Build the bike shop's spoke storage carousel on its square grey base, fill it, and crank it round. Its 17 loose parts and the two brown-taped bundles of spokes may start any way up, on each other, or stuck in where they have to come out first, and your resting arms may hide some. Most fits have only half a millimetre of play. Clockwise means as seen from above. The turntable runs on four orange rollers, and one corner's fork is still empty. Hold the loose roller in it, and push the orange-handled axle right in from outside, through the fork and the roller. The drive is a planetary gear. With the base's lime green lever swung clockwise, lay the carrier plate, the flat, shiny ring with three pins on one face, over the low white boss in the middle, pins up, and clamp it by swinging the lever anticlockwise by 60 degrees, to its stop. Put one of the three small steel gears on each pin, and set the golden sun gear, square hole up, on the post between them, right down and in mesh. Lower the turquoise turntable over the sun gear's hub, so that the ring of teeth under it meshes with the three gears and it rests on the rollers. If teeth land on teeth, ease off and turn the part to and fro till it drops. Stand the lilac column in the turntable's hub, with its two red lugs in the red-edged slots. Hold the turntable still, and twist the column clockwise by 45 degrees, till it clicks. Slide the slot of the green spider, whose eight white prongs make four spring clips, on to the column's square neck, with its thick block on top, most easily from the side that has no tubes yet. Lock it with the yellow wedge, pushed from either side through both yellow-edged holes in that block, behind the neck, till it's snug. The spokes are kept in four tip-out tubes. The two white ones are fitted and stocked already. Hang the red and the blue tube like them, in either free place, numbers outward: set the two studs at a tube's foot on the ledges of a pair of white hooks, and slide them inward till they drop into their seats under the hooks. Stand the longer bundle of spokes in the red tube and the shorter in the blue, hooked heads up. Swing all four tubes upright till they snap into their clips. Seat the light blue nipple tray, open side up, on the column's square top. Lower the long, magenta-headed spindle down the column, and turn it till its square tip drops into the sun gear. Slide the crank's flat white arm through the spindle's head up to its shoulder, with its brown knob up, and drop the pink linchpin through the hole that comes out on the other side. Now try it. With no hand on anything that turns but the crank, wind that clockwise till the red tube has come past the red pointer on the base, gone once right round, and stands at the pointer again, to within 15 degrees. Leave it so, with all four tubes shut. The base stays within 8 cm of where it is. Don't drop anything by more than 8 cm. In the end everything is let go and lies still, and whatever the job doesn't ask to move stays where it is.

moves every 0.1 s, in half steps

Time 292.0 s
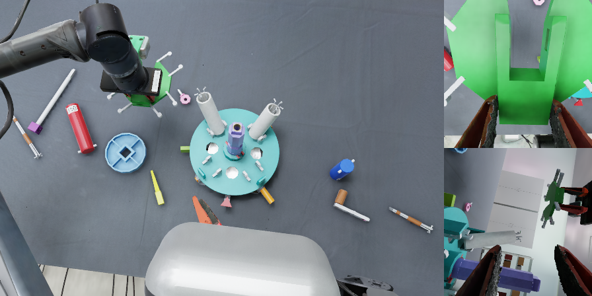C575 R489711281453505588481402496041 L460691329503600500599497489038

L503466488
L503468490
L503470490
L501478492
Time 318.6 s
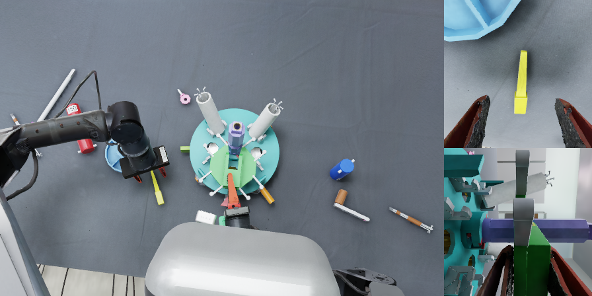C575 R506723295484500599501400500022 L458747298509596472595501532052

R502498518
R500500500
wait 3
R500502500
R500504496
R499504494500502498490
R499504494
R499498494
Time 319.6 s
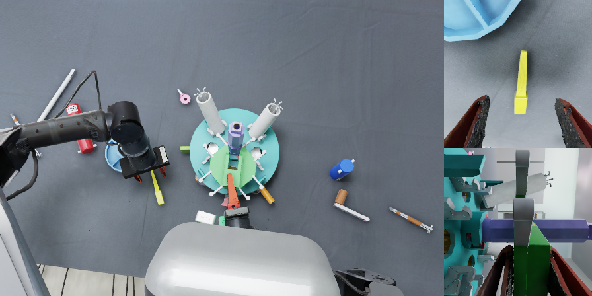C575 R506723295485500599501400500022 L458747298509596472595501532052

R499492494
R499494494
R498496496
R498498496
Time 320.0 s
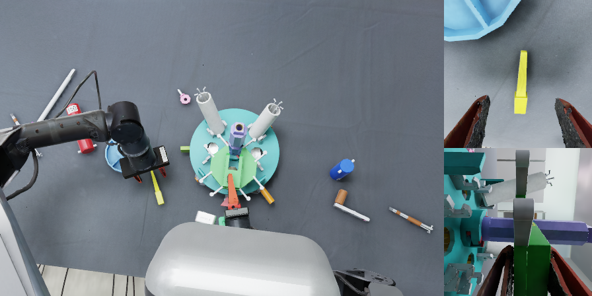C575 R507722295485500599500400500022 L458747298509596472595501532052

R498498496
R498498496
R498498496
R498498496
R498498496
hold
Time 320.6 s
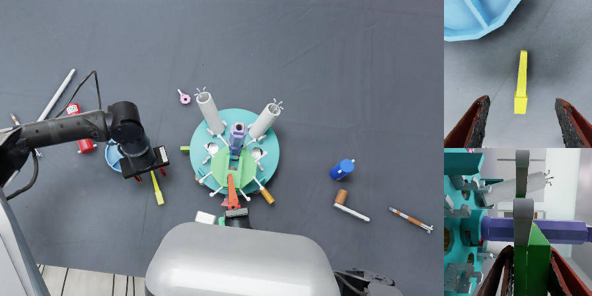C575 R507722295486500599500400500022 L458747298509596472595501532052

hold
hold
R500500502
R503502506
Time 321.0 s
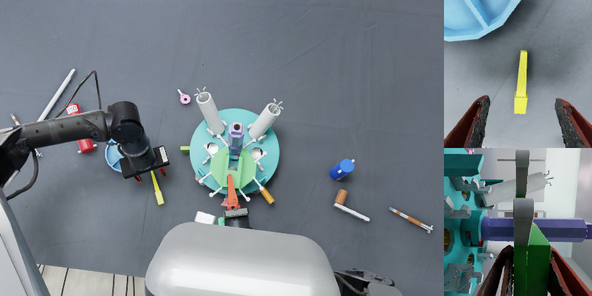C575 R506722294486500599500400500022 L458747298509596472595501532052

R503504506
R503504508
R503502512
R506502513
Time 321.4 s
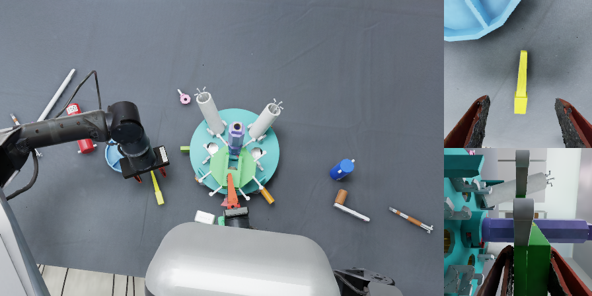C575 R506722295485501599501400501022 L458747298509596472595501532052

R506502513
R506502513
R506500513
R506500515
R504500520
R500500500500500500490
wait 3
R500504500
R500504498
R501504494502500498490
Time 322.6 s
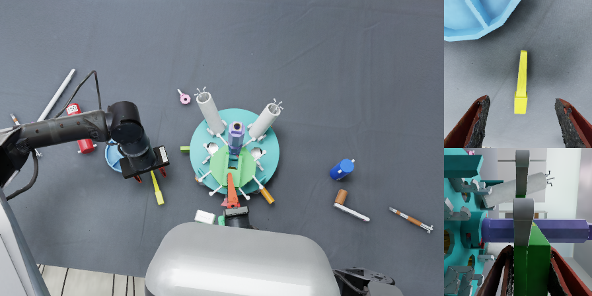C575 R506722295485501599501400501022 L458747298509596472595501532052

R501504494
R500500496
R500496496
R498494496
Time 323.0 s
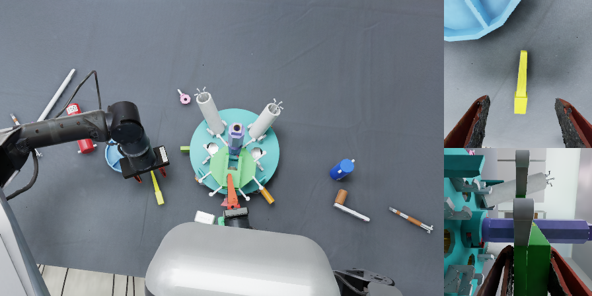C575 R506722295485500599500400500022 L458747298509596472595501532052

R500496500
R500498502
R502500504
R503502506
R503502508
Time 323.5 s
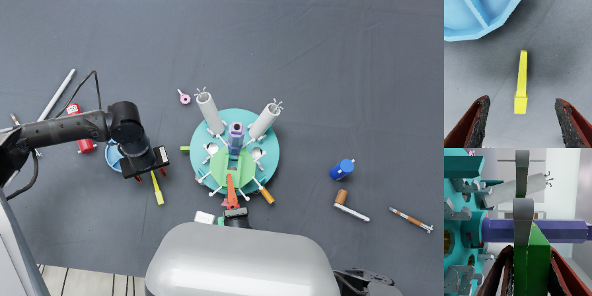C575 R506722295485501599500400501022 L458747298509596472595501532052

R503500510
R503500512
R503500512
R504500516
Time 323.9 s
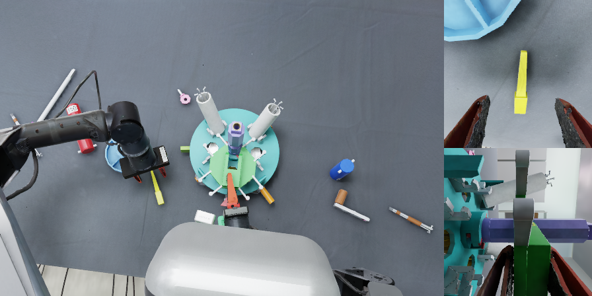C575 R506722295485501599501400501022 L458747298509596472595501532052

R504500518
R500500500
R500500500500500500490
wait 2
R500502500
R500504496
R501504494
R501504494
R499498494
R497494494
R498494496
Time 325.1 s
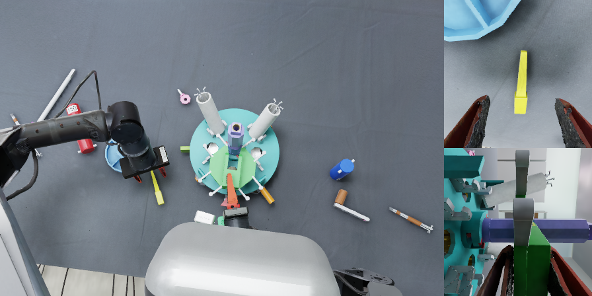C575 R506722295485501599501400501022 L458747298509596472595501532052

R498496496
R498496496
R498496496
R498496496
R498496496
R498496496
R498496498
R498496498
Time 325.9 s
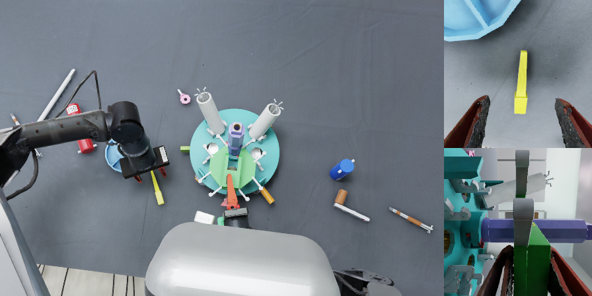C575 R506722295486501599501400501022 L458747298509596472595501532052

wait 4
R502504504
R505504505
R505504505
R505504507
R503504512
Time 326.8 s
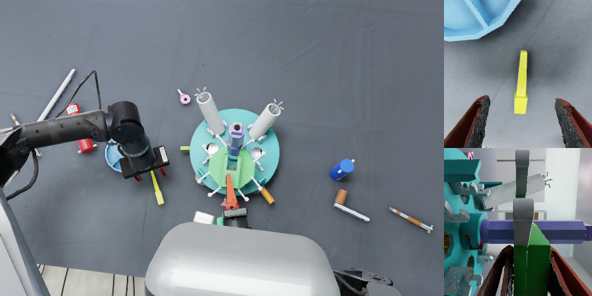C575 R506722295485500599502400501022 L458747298509596472595501532052

R504504514
R503504512
R505502511
R505504511
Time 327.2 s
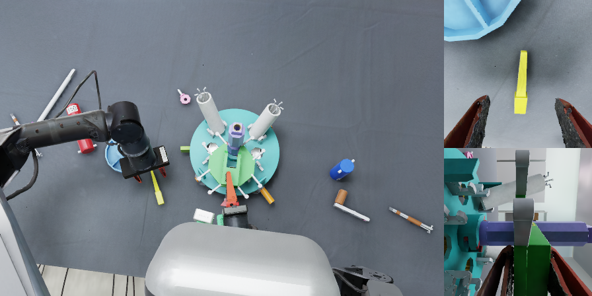C575 R506722296485500599502400501022 L458747298509596472595501532052

R506504513
R505504511
R506504513
R506504513
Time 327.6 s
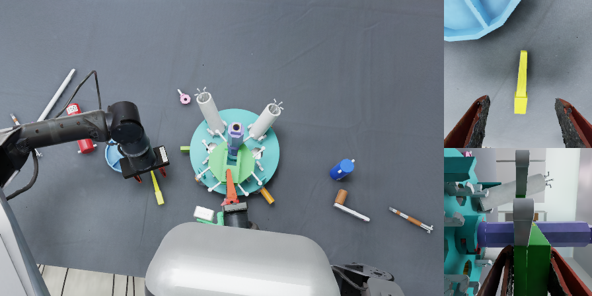C575 R506722298485500599502400501022 L458747298509596472595501532052

R506504513
R505504511
R505504511
R506504513
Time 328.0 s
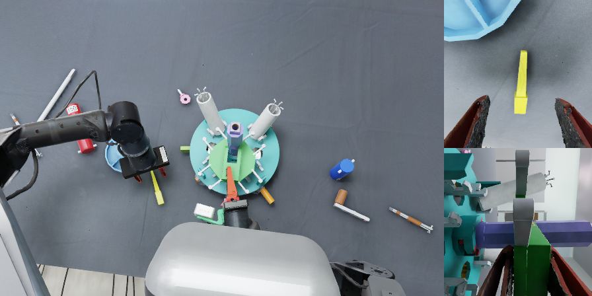C575 R506722299485500599502400501022 L458747298509596472595501532052

R506504513
R506504513
R507504511502500498490
R509504511
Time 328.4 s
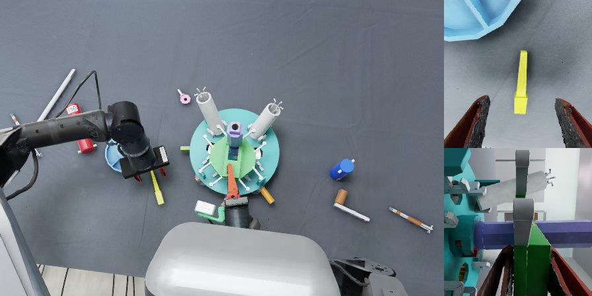C575 R506722300485500599501400500022 L458747298509596472595501532052

R507502509
R505500507
R505500507500502498490
R507502507
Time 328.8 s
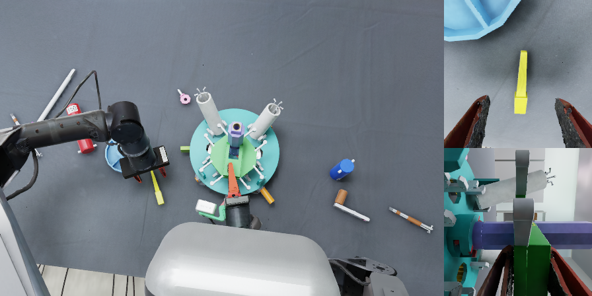C575 R507722301485500599501400500022 L458747298509596472595501532052

R507502509
R507502511
R506502513
R506502515
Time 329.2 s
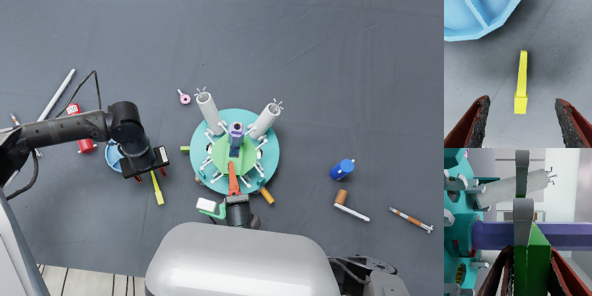C575 R507722302486500599500400500022 L458747298509596472595501532052

R506502515
R505502511
R505502509
R505502511
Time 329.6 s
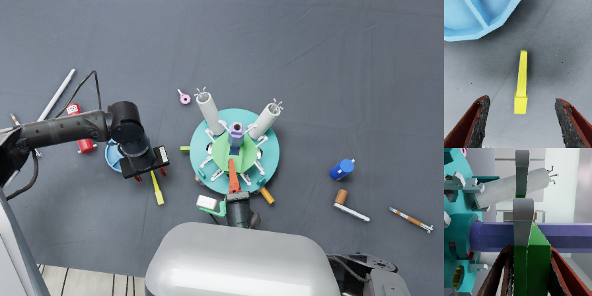C575 R507722303486500599500400500022 L458747298509596472595501532052

R506502513
R506502513
R506502513
R505502511
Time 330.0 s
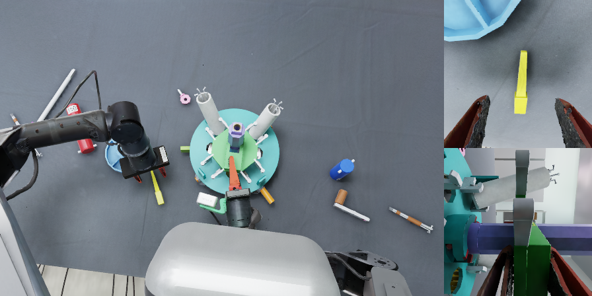C575 R507722305486500599500400500022 L458747298509596472595501532052

R505502511
R505502511
R506502513
R506502513
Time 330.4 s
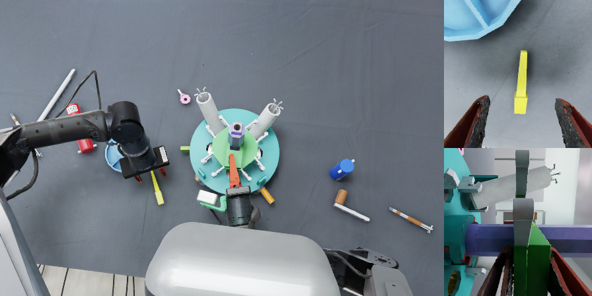C575 R507722306486500599500400500022 L458747298509596472595501532052

R504502514
R503502510
R503502510
R503502512
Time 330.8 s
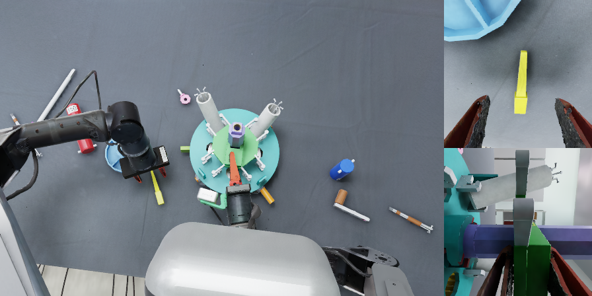C575 R508722307486500599500400500022 L458747298509596472595501532052

R504502514
R504502514498498500490
R503502512
R503502510
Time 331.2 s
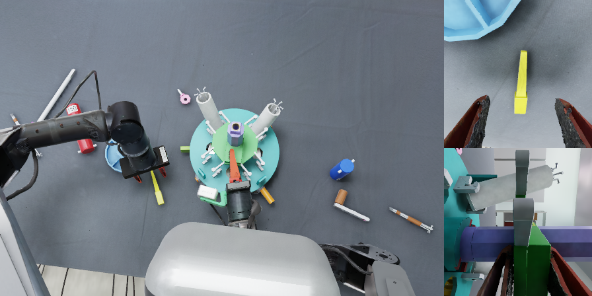C575 R507722309486500599500400500022 L458747298509596472595501532052

R505502509
R507502509502502500490
R507500511
R509500511
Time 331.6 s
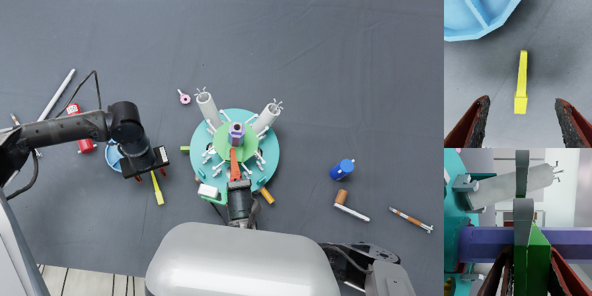C575 R508722310486499599501400500022 L458747298509596472595501532052

R509498509
R507498507
R507500509
R505500505
R502502504
hold
hold
R502500504
R502500504
R502500504
R502500504
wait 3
R502500502500500498521
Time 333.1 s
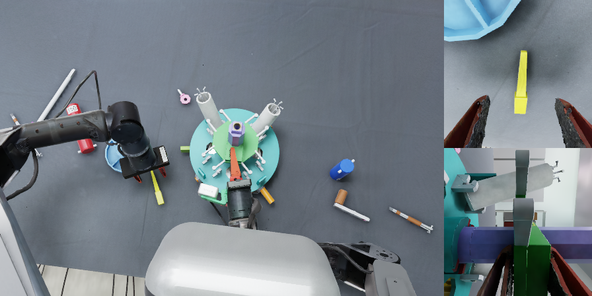C575 R508722310486499599501400500022 L458747298509596472595501532052

R502500502500500498521
R502502502500500500515
R502506498
R502506498
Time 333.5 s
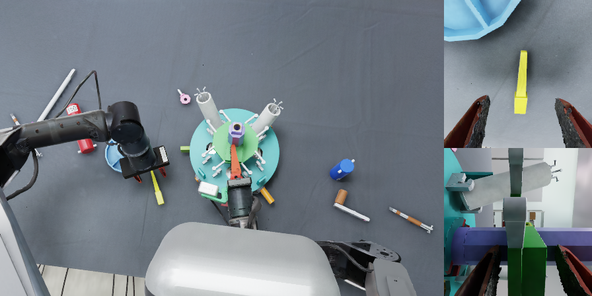C575 R508721311486498599500400498041 L458747298509596472595501532052

R500504498
R500504498
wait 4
L500506496502500500479
L501512494504500498479
L501514490504500498488
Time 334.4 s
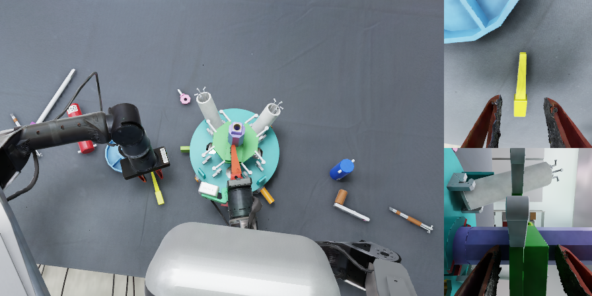C575 R508721311486499599501400499041 L458748298509596473595500531032

L501514490
L497512492504500500500
L499510494
L499510492
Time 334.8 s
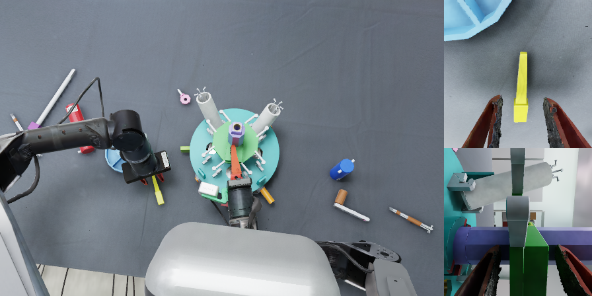C575 R508721311486499599501400499041 L459750297509596475595499531032

L499510494
L500510496
L500510498
L500510498
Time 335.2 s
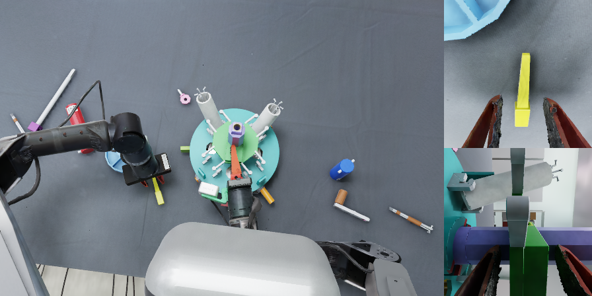C575 R508721311486499599501400499041 L459752296509596475595499531032

L500510496
L500510498
L500510498
L500510500
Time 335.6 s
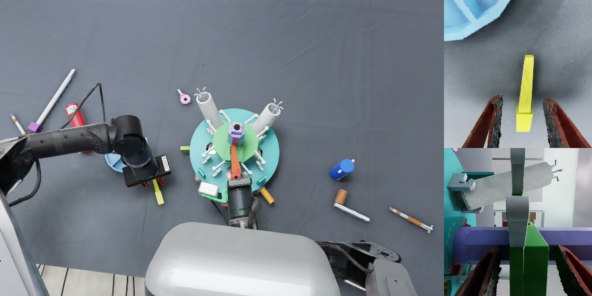C575 R508721311486499599501400499041 L459754295509596475595499531032

L502510498
L502508500
L502504500
hold
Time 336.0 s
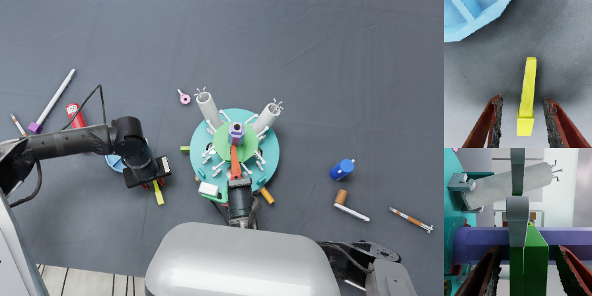C575 R508721311486499599501400499041 L459755295509596475595499531032

hold
hold
L502500502500500498468
L502500502500500498468
L500500500500500500482
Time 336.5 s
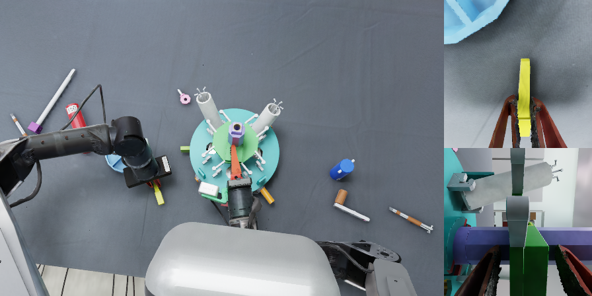C575 R508721311486499599501400499041 L459755295510596475595499532009

L500500500500500500492
L500500500500500500492
L500500500500500500492
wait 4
R503498488498500500500
R505498475496500502500
R506500469494500503500
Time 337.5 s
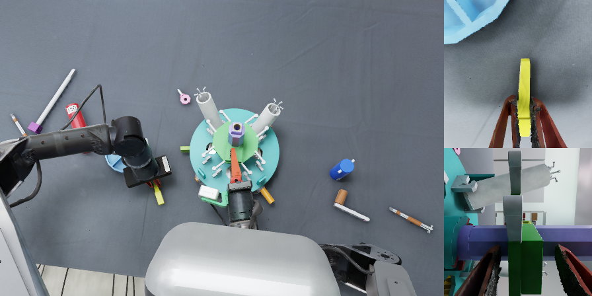C575 R508721308485500599502400500041 L459755295510596475595499532009

R508502469494500503500
R508500469494500503500
R508498467494502503500
R508498467495502505500
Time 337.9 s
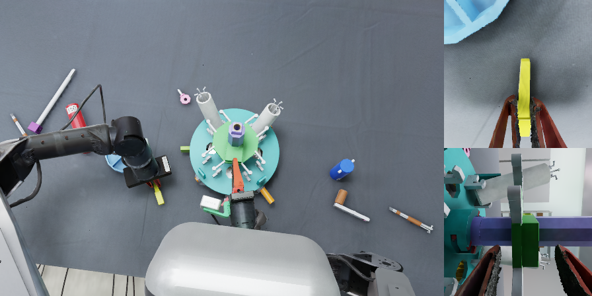C575 R509721302485504599504400505041 L459755295510596475595499532009

R507498473
R509496475485500510500
R511492474476498517500
R506488481482498514500
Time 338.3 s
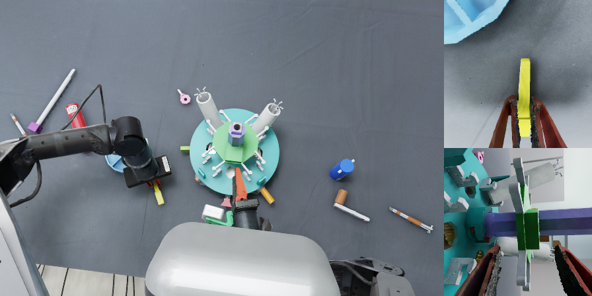C575 R510722297483513598511402515041 L459755295510596475595499532009

R506486485486494514500
R506488483480488519500
R510484481481484523500
R514486484483482524500
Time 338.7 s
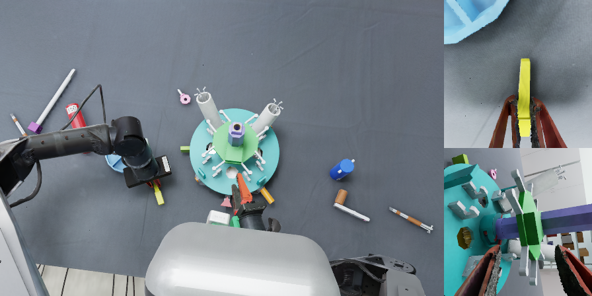C575 R510720293474523594522407529041 L459755295510596475595499532009

R514488484483480524500
R516486484483480522500
R514486484482482520500
R514486486482484520500
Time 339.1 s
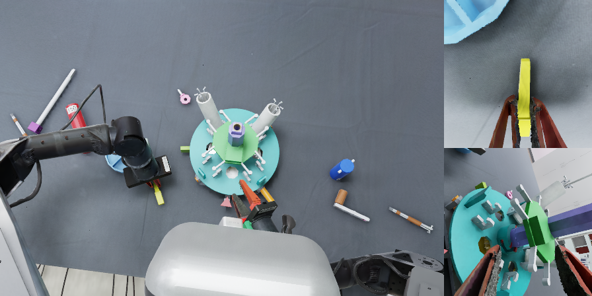C575 R510718287454530583534419548041 L459755295510596475595499532009

R514486486480484521500
R515488488478484519500
R515488494481490512500 L500488500
R514488498487494508500 L500476500
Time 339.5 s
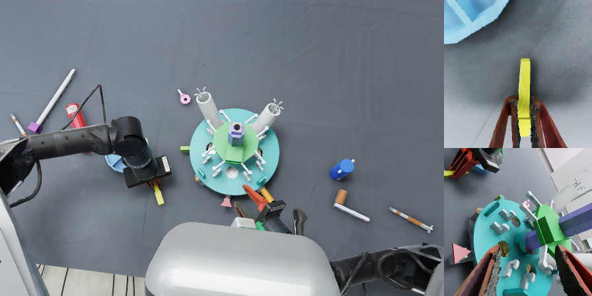C575 R512717284442536573538433563041 L459754295510596475595498532009

R507488495487494508500 L500468500
R505490495489494507500 L498468502
R506490497491494505500 L504472498498496498492
R506492497489496505500 L513476492494492497492
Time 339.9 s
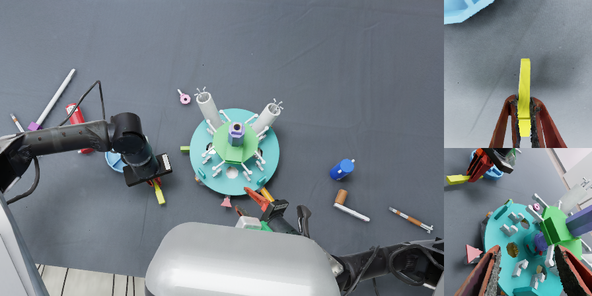C575 R512716282438539567538440570041 L460750295511596475595498533009

R506492497489498505500 L519476490493490495492
R503492496491496505500 L523476491495490495492
R503492496490496503500 L523476491495490495492
R504492500494498503500 L515482494496494497492
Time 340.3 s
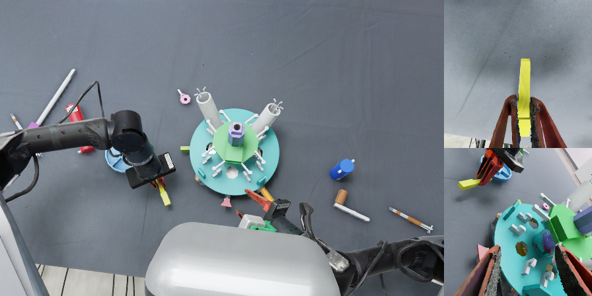C575 R513716281434543562539448577041 L463746293515595471592497540009

R504490500494500503500 L517486494496494497492
R503494496490500501500 L525486491495492495492
R503492496488498501500 L531482488493490493492
R504492498488498501500 L531480488493490493492
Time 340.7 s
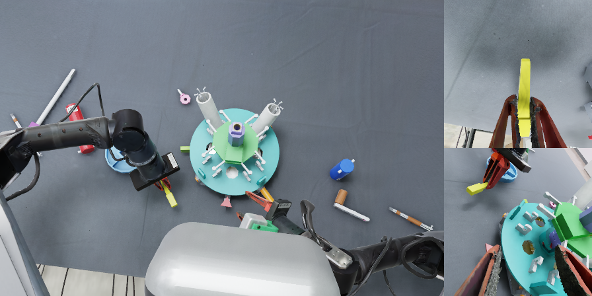C575 R513715279433547557539456581041 L468744291521593468588497547009

R504490498490500501500 L529482488493490493492
R504490500494500501500 L523486489495494495492
R502492498492500501500 L523486489495494495492
R503494496488502501500 L529482488493490495492
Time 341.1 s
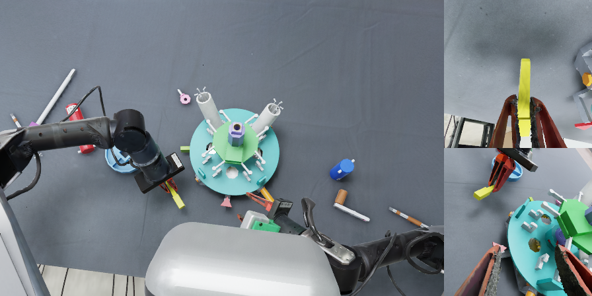C575 R513715278432551554539463584041 L472741290526590466584496553009

R503492496488502499500 L531482488493490493492
R503490496490502499500 L531482486493490493492
R502490496490502499500 L529482486493490495492
R502490496492502499500 L523484489495494495492
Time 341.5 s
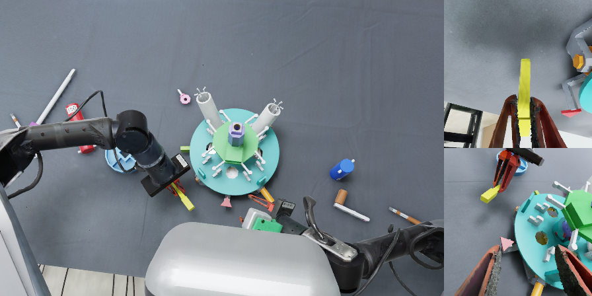C575 R515714277434556550541471586041 L477739288532588464580495560009

R500490496492502499500 L525484489495494495492
R497490494492504499500 L527484487493490495492
R497490492492504499500 L531482486493490493492
R495488491490504499500 L529480486493492493492
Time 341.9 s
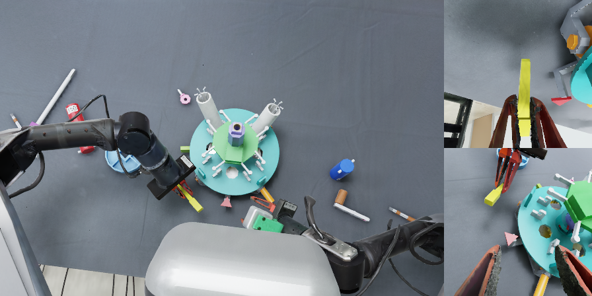C575 R515714276436560548544476587041 L481737286537585463575495565009

R497490490490504497500 L529480486493490493492
R495488495494502499500 L523484489495492495492
R495488493494502499500 L523486487493494495492
R497490492492504499500 L527484487493492495492
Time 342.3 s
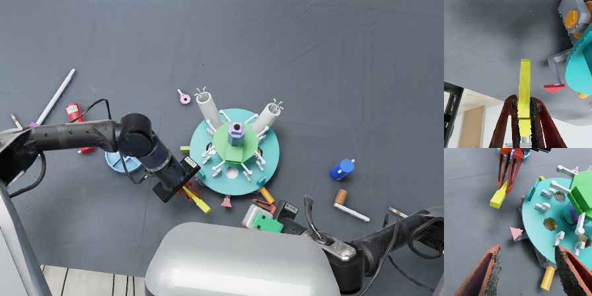C575 R516713274439565546547483586041 L486734284543582462570496572009

R497488490492504499500 L531482486493490493492
R497490490492504499500 L528482484493492493492
R497490490492504499500 L525484487493492495492
R497490492494504499500 L523486487493492495492
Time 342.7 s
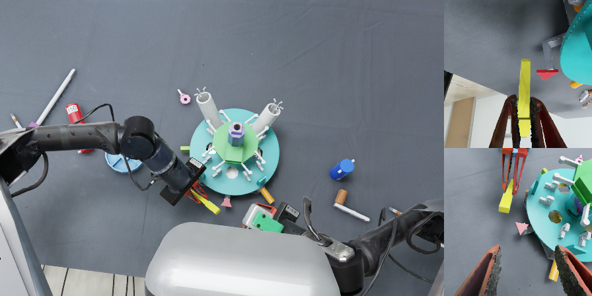C575 R516712272442569543551489585041 L491731283549579462564497577009

R495490495 L515490488496496497492
R493492495498498500500 L513492488498498496492
R495496495494498503500 L515490490496496497492
R496496498 L517488490496496497492
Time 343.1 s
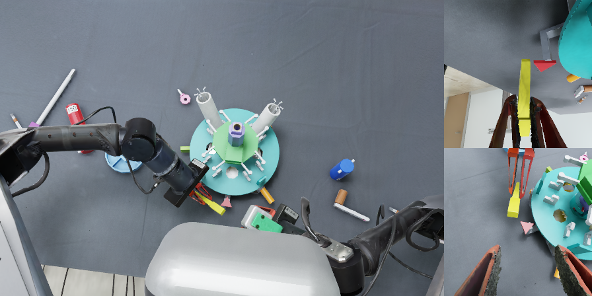C575 R515712271441570541551493586041 L493730282552577462561498579009

R500496500496500502500 L517490490496496497492
R502498500 L517490488498496496492
R502498502498502500500 L513490490498496496492
R500498502496502500500 L511492491
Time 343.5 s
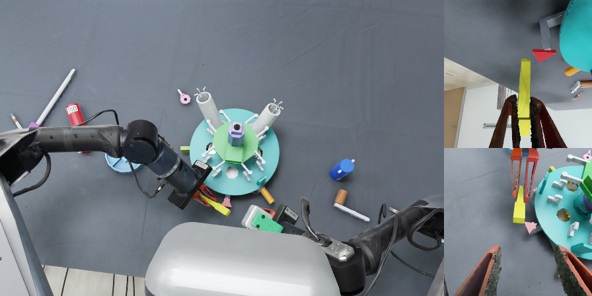C575 R515711270440570539551496586041 L496728281554575463558498581009

R500498500 L509494493498498498492
R500496502498500502500 L511494491498498496492
L511494491498498496492
R502500504498502500500 L509494491
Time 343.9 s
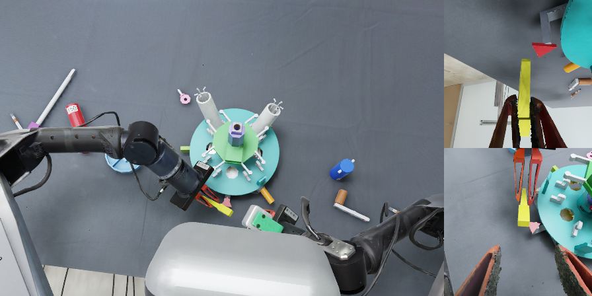C575 R515711269440570537551498586041 L497727280556574462556499583009

R502500502 L509494493498498498492
R500498502498502500500 L511494493
R500498500 L509494493500498498492
R500498498498500502500 L509494493498498496492
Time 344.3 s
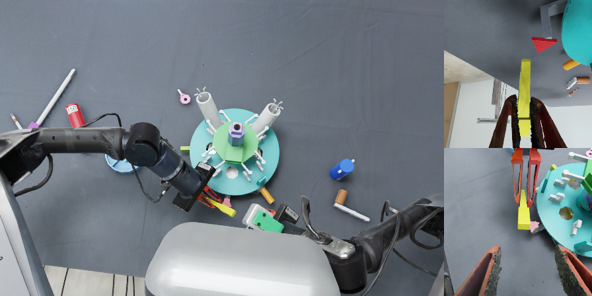C575 R515711270440571537552499585041 L499727280557573463555500584009

R498502498 L509494493
R498506502 L507496493498498498492
R496506502 L509494493498496498492
R496504500 L507494491
